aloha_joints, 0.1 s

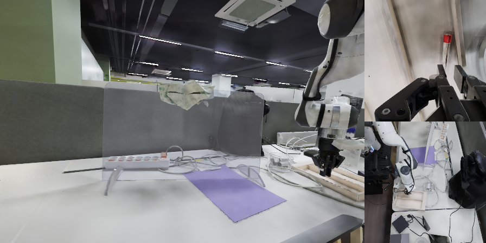R joints -40 47 -15 -99 17 146 -42, 389 -550 49, 0 -5 -100, 39 92 -5, 20. Camera 53 327 330, 91 -40 -12, -39 -92 5
[-0.702, 0.821, -0.259, -1.721, 0.296, 2.547, -0.731, 0.23]

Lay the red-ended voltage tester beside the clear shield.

[-0.705, 0.876, -0.255, -1.681, 0.308, 2.570, -0.707, 0.23]
